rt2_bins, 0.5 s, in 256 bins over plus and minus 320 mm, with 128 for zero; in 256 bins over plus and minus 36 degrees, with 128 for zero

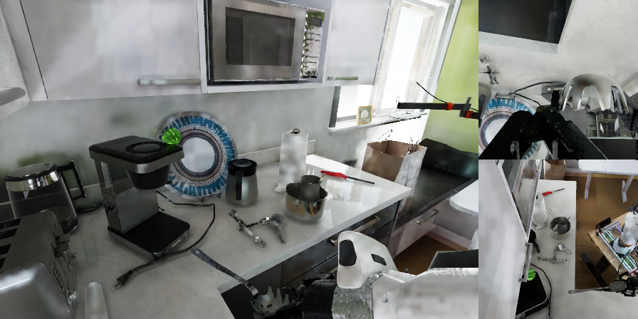R 391 255 193, 66 -33 -68, 40 92 -6, 61. Camera 324 530 562, 40 -84 -36, -90 -43 1

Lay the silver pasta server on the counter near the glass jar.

0 122 142 111 123 116 125 195
